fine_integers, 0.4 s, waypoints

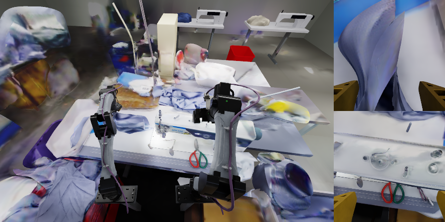R 274 -256 319, 47 -1 -88, 1 -100 1, 93. L 525 346 65, 12 22 -97, 86 -51 0, 69. Camera -126 -52 828, 66 -1 -75, -1 -100 1
27412,-25620,31914,30386,170,7515,9300,52455,34616,6475,-26056,-14796,-3266,6872

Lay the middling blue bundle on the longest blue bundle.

27409,-25617,31923,30386,170,7519,9300,52455,34616,6475,-26065,-14787,-3210,9300
